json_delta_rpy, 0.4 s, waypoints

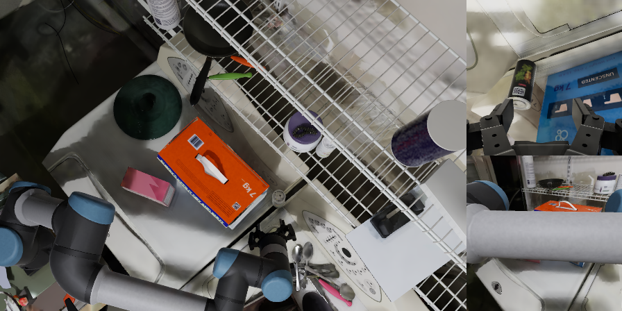R 662 -475 152, 37 41 -83, -87 47 -16, 59. Camera 523 -465 1448, 15 17 -97, 77 -64 0

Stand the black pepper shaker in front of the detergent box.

{"arm": {"position": {"x": 64.6, "y": 25.7, "z": -23.4}, "rotation": {"roll": 9.3, "pitch": -2.7, "yaw": -10.1}}}
